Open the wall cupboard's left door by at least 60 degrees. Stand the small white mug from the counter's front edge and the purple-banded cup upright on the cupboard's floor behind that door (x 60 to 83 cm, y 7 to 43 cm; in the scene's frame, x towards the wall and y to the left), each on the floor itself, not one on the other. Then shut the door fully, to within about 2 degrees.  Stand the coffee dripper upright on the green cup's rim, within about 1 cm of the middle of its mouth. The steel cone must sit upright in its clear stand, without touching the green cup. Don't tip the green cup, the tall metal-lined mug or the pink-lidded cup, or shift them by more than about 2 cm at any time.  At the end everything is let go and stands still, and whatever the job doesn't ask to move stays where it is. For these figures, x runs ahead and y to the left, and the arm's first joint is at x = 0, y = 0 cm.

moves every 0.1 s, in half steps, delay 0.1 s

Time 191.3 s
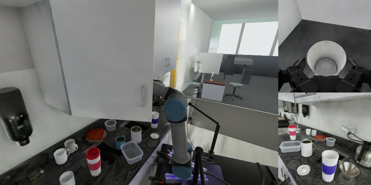C521 R400578476426563524531500595084

R649508483502512502500
R677522495501520504500
R698538510503528507500
R712550521504534509500
R718566535504542509500
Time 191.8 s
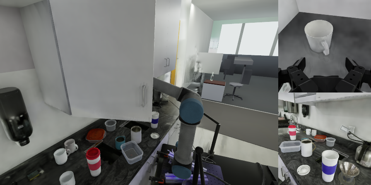C521 R425580474427561531539500592084

R717578545506550510500
R708600559506560510500
R697616571508568510500
R680634584508576510500
R666648595508582510500
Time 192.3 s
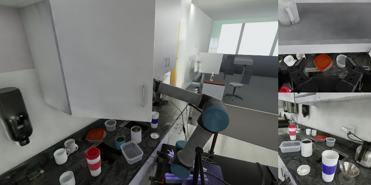C521 R453591481435557550560499580084

R654658601509584508500
R645664605509584508500
R641668606507578506500
R637672607507574504500
R635674607505568503500
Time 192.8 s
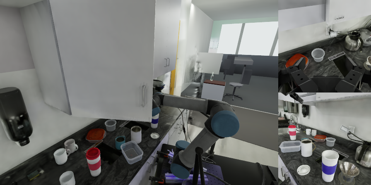C521 R478617498462552577590500544084

R633676606506562501500
R631676604506558501500
R631676604504556501500
R631678604504554501500
R631678604504554501500
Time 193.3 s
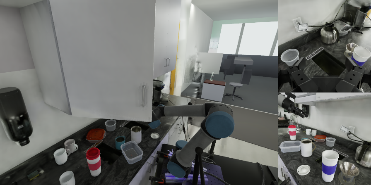C521 R497643514487549586599500514084

R629680603502550500500
R628682601500548500500
R626684599498542500500
R625686596494538501500
R618680589492530500500
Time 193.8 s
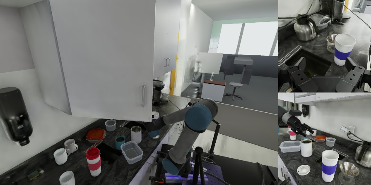C521 R515669530509549587599500490084

R611672583491526502500
R590642566492518500500
R573616552492514500500
R548578533494508501500
R531550519496506499500
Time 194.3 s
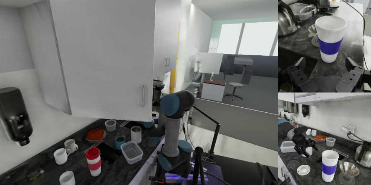C521 R529691541518552583598500479084

R518528510
R509516504
R506510501
R504506499
R502504498
